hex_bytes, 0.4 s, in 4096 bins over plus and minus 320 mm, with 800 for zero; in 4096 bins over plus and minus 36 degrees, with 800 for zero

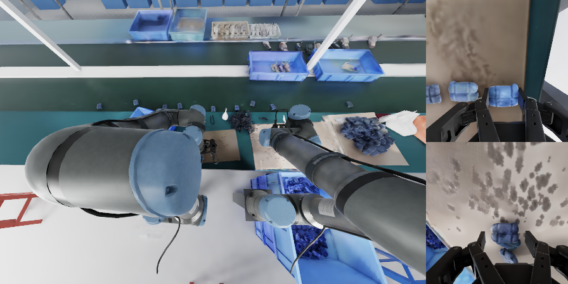R 448 721 267, 28 95 -13, 29 5 96, 67. L -91 730 200, 0 100 0, 7 0 -100, 47. Camera 759, -2 93 37, 100 2 0

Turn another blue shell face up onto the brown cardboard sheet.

80080083D7F97F68083A78077FA82D7DE81E804EB2
